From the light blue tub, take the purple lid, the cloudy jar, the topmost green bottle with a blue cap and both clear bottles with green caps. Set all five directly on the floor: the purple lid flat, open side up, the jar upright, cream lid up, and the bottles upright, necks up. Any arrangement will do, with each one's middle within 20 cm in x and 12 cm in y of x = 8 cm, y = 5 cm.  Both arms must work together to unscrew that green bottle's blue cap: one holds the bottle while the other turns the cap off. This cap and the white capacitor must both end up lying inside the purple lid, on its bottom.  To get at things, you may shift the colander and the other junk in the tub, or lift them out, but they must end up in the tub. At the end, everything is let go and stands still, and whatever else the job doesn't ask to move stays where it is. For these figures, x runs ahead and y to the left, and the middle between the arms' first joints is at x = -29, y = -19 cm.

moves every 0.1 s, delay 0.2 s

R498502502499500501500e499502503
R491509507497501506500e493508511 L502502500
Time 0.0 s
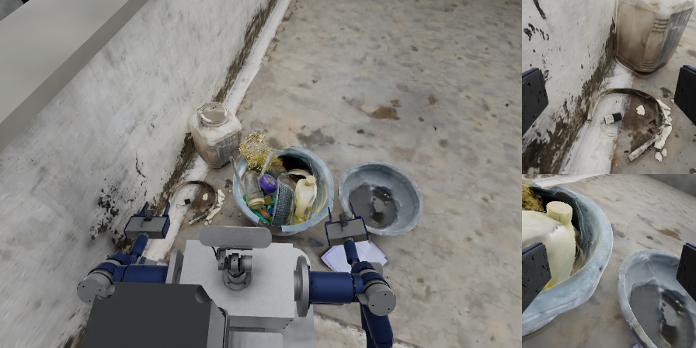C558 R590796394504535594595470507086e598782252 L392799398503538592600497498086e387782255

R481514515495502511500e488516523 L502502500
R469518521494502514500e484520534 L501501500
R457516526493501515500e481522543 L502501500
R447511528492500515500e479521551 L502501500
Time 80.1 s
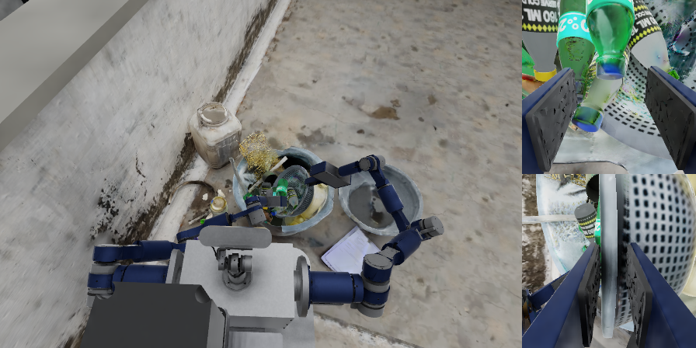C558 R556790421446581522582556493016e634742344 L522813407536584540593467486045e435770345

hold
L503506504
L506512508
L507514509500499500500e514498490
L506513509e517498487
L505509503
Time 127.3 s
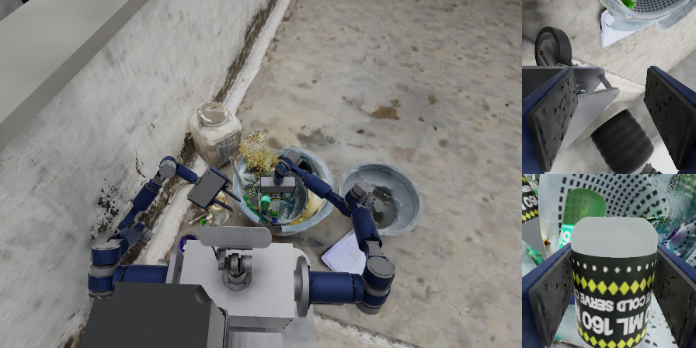C558 R521815419498599515600503494045e583736369 L478779387577559475561444556045e381769358

R499484492495513503490e502481504
R499490495497508502490e502489502
R499496498e500496501
hold
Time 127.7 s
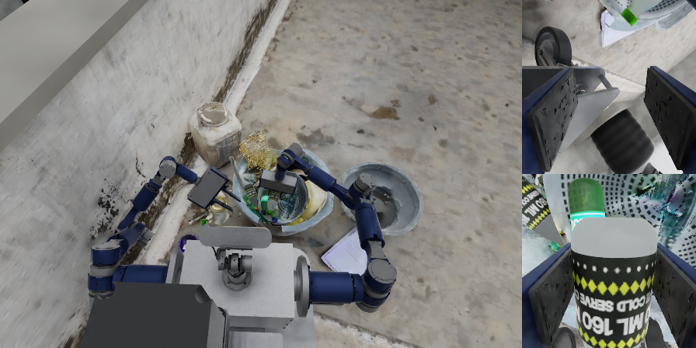C558 R520809415495600508596507474045e584728371 L478779387577559475561444556045e381769358

hold
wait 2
R499501497498502501490e500500500
R498504489494506502490e501502500
R496508478489512504490e503505499
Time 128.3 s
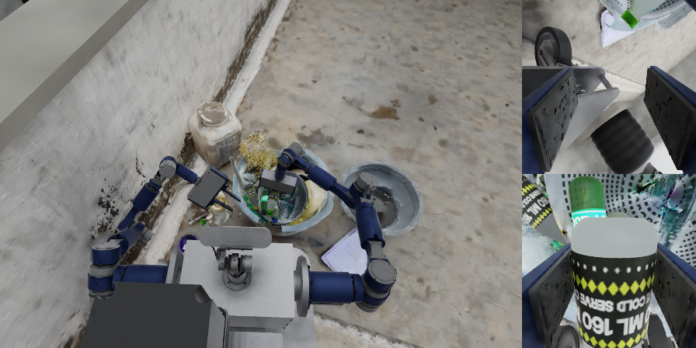C558 R520809414494600506596507471045e585728371 L478779387577559475561444556045e381769358

R494510468484519506490e505507499
R492509462480524507490e507508498
R489505458476527506490e507509498
R487500457474529506490e507510497
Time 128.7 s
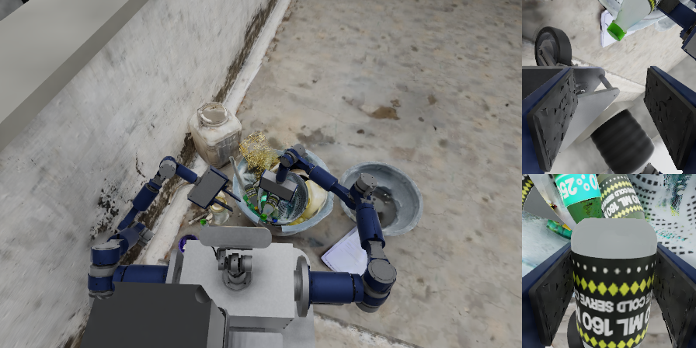C558 R517812403485598488585507447045e586729370 L478779387577559475561444556045e381769358

R485495459472529505490e508510497
R484489464471529504490e507510497
R484485470471528502490e507510497
R486483477472526501490e507509497
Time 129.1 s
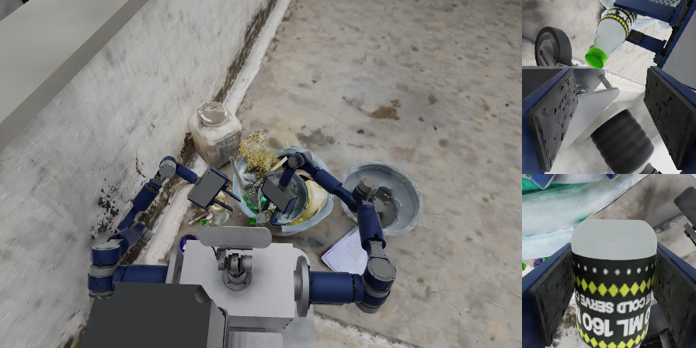C558 R510809386465585461554484417045e589733369 L478779387577559475561444556045e381769358

R487482484475522501490e507508497
R489483489479518501490e506507497
R492487493484513501490e505505498
R496493497491508500490e503503499
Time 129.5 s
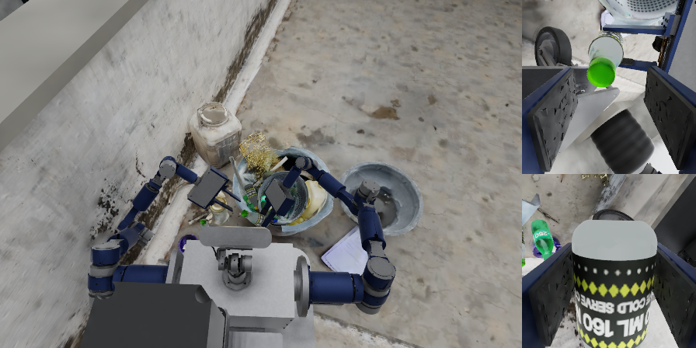C558 R504801378446565446524450417045e592737368 L478779387577559475561444556045e381769358

R499497499497503500490e501501499
hold
hold
hold
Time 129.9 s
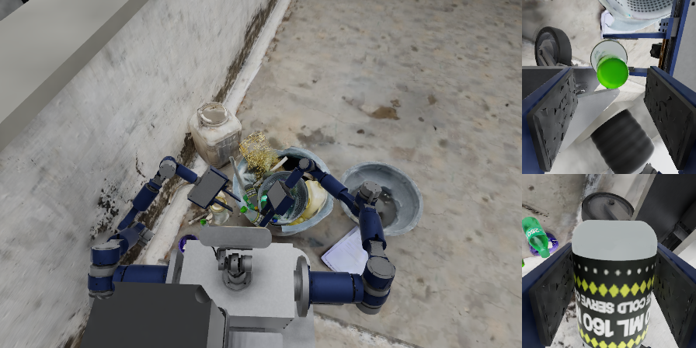C558 R504800377444562445520446418045e593737368 L478779387577559475561444556045e382768358

hold
L507505498499502502500
L514509496498504503500
L511506497499503502500
L508505498
L509506498499501501500
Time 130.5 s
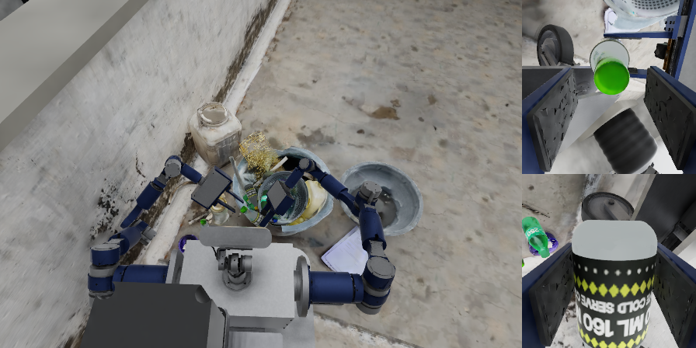C558 R504800377444562445520446418045e593737368 L482781385574561472564446555045e384768360

L509506497
L505505498
L504504499
L504504498
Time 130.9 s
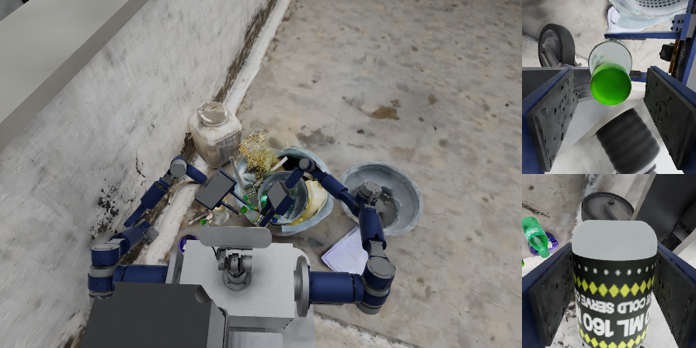C558 R504800377444562445520446418045e593737368 L485783385573561471565447554045e387768360

L504503498
L504504498
L505504498
L504503499
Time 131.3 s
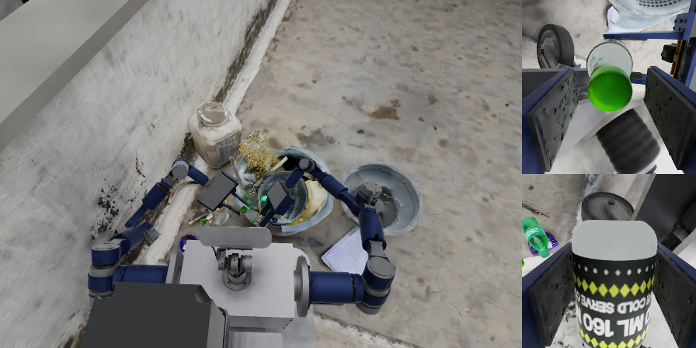C558 R504800377444562445520446418045e593737368 L487785384573561471565447554045e388768360

L502501499500501501492
L500501500500501501492
L500500500500500500484
L500500500500500500484
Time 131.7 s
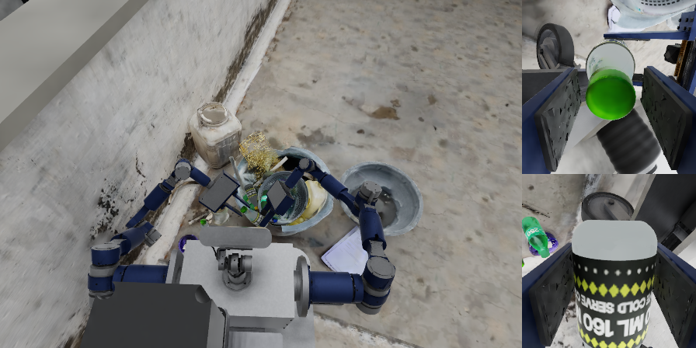C558 R504800377444562445520446418045e593737368 L488786384573562470566448554038e388769360

L500500500500500500484
L500500500500500500484
L500500500500500500492
L500500500500500500492
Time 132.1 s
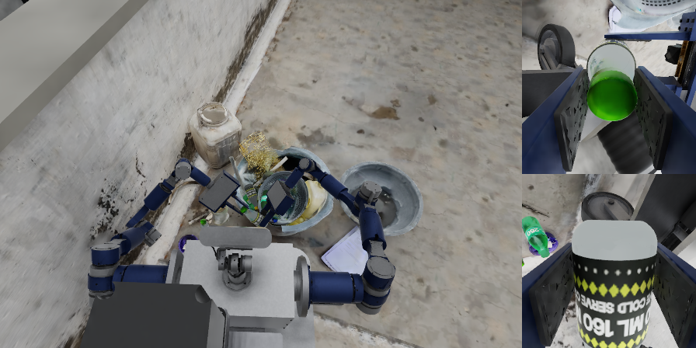C558 R504800377444562445520446418045e593737368 L488786384573562470566448554029e389769360

L500500500500500500492
hold
hold
hold
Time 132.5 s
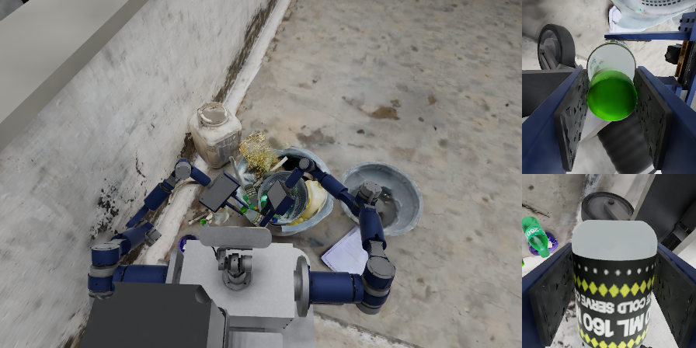C558 R504800377444562445520446418045e593737368 L488786384573562470566448554029e389769360

R500500500500500500523
R500500500500500500523
R500500500500500500510
hold
hold
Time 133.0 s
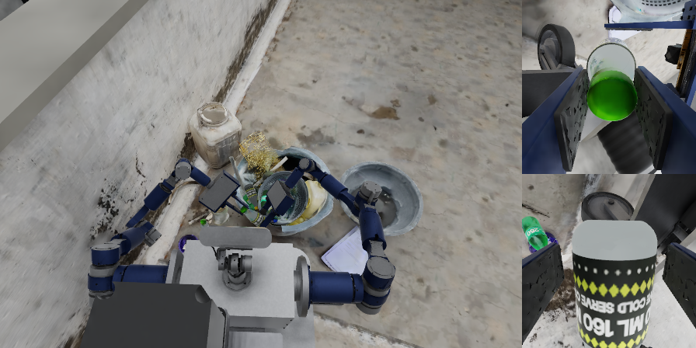C558 R504800377444562445520446418067e593737368 L488786384573562470566448554029e389769360

hold
R507493508
R514485515
R516482517
R516481517
R509489510
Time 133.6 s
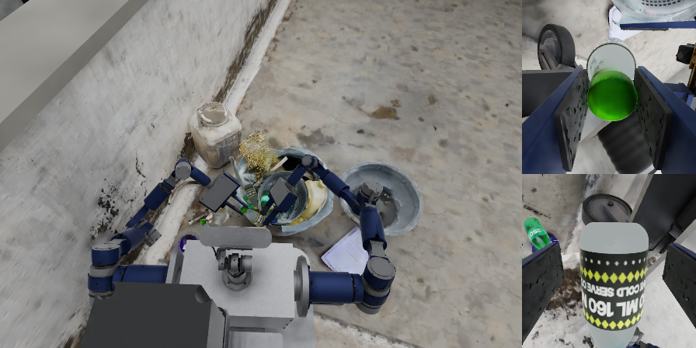C558 R508796381444562445520445419067e593735368 L488786384573562470566448554029e389769360

R502497503
hold
hold
hold
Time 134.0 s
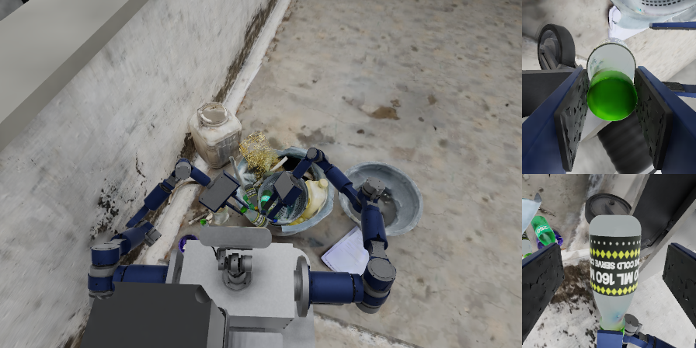C558 R511793384444562445520446418067e593732369 L487786384572562470567448554029e389769360

L497509500500501503490e502500500
L490531499502502512490e506500501
L479552499504504521490e511500502
L471558500505505526490e514499502
L470550502506505524490e513499502
L479530502504504516490e509499501
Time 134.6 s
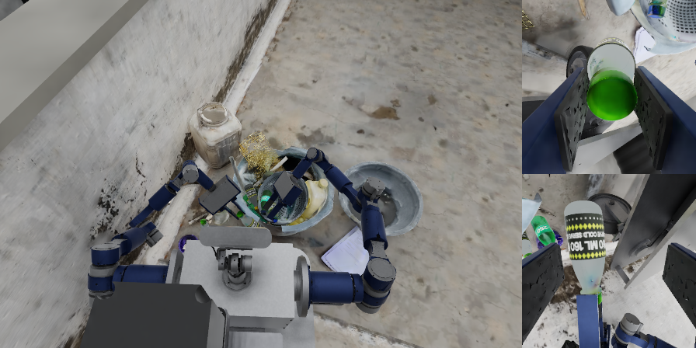C558 R511793384444562445520446418067e593732369 L478807384548583472583468546029e392768360

L491511501501501506490e504500501
L499502500
hold
hold
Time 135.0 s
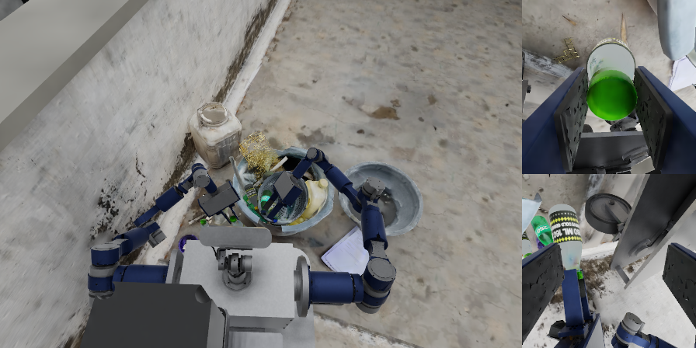C558 R511793384444562445520446418067e593732369 L474812384539588473586475544029e395768360

hold
L499504502501499501490e500501499
L495515507502497504490e502504496
L490529511503494507490e504508493
L485540514503492510490e505512489
L480548515504491513490e507514487
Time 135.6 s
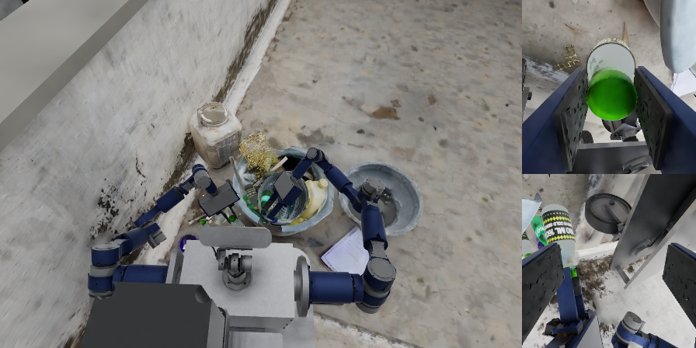C558 R511793384444562445520446418067e593732369 L471820389534592479585479548029e396771358

L475551515506491514490e507515484
L471551513507492515490e507516482
L470548509507493515490e507515482
L472542507507494514490e507513483
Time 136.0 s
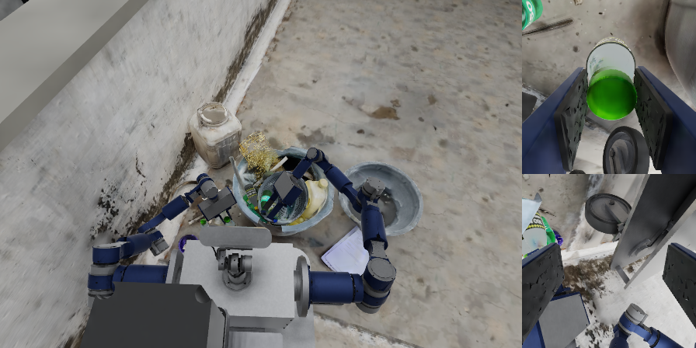C558 R511793384444562445520446418067e593732369 L462839395519598490582490557029e398776353

L475534505506496512490e506511486
L482524502504498509490e505508489
L489514501502499505490e503505493
L496505500e501502497
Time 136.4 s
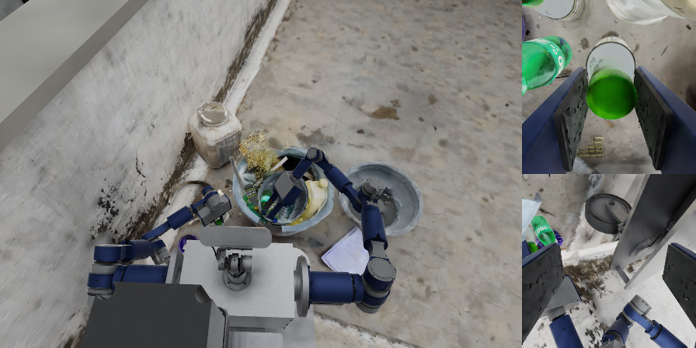C558 R511793384444562445520446418067e593732369 L451854398501600500579499562029e400780347

hold
hold
hold
hold
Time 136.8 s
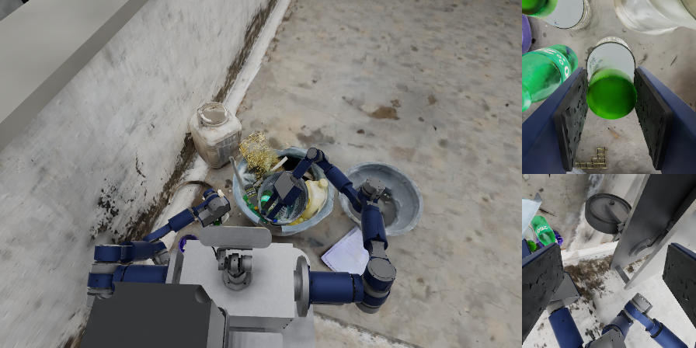C558 R511793384444562445520446418067e593732369 L450856398500600500579500562029e401781346

L500508501499500500490
L500515503498500500490
L500512502
L501507501
L501504500
hold
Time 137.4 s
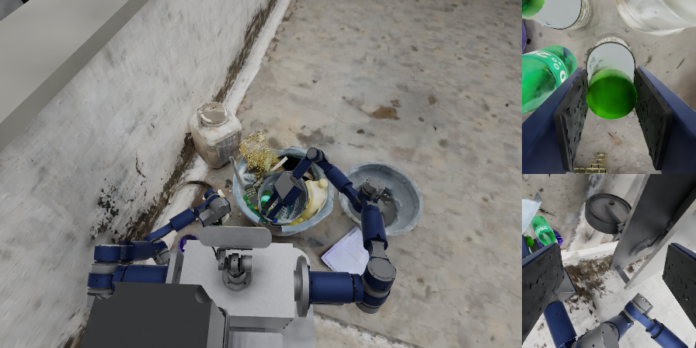C558 R511793384444562445520446418067e593732369 L450860398500600498579501562029e402781347

L500500500500500500518
L500500500500500500518
L500500500500500500507
hold
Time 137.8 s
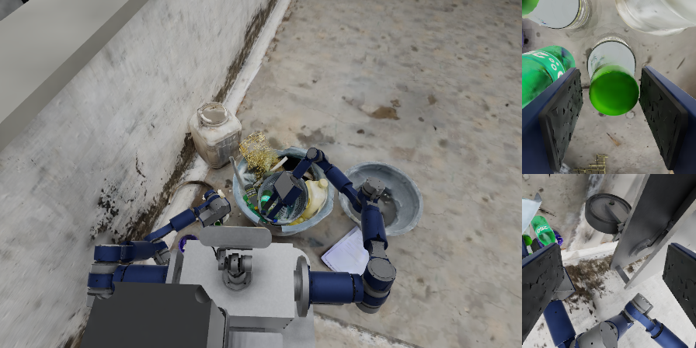C558 R511793384444562445520446418067e593732369 L450860398500600498579501562045e402781347

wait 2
L500479500
L500459500
L501452502
L500452501
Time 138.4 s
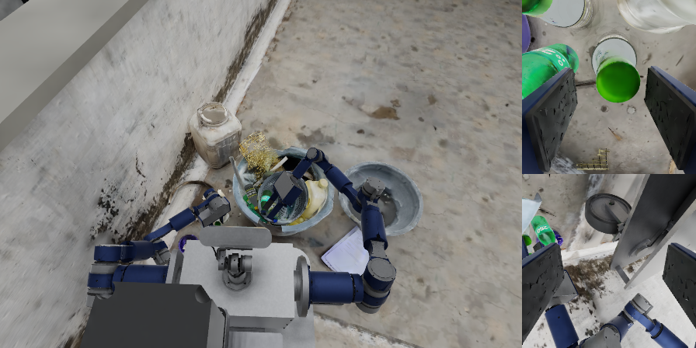C558 R511793384444562445520446418067e593732369 L451852398500600498579501561045e402780348

L500472501
L500493501
hold
hold
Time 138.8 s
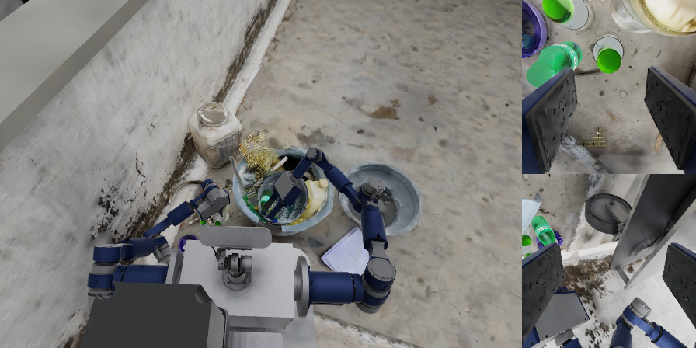C558 R511793384444562445520446418067e593732369 L451839399501600499579500562045e402778350

hold
hold
hold
hold
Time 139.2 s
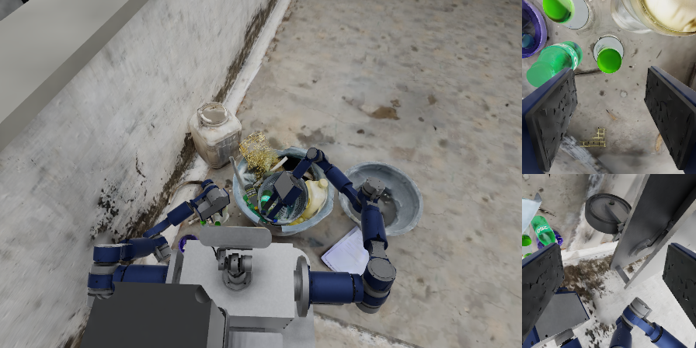C558 R511793384444562445520446418067e593732369 L451839399501600499579500562045e402778350

hold
hold
hold
hold
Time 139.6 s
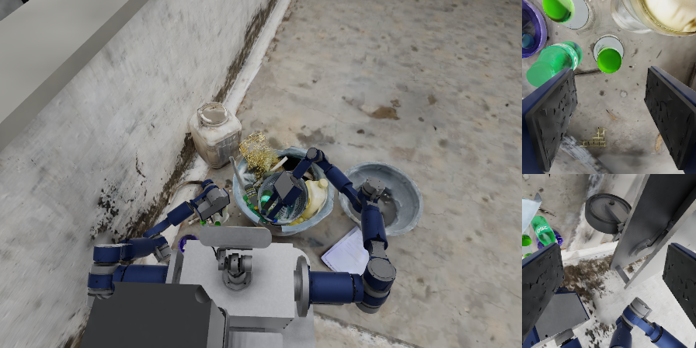C558 R511793384444562445520446418067e593732369 L451839399501600499579500562045e402778350

hold
hold
hold
hold
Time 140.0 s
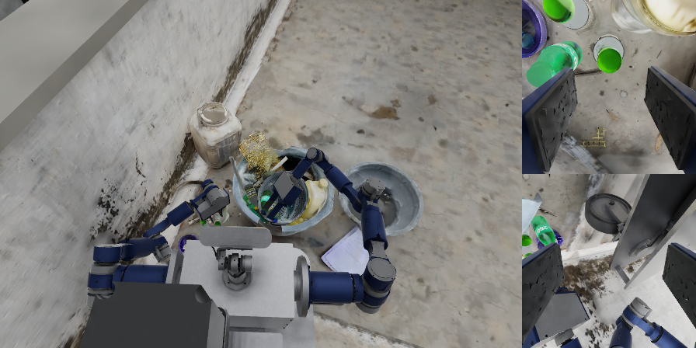C558 R511793384444562445520446418067e593732369 L451839399501600499579500562045e402778350

done
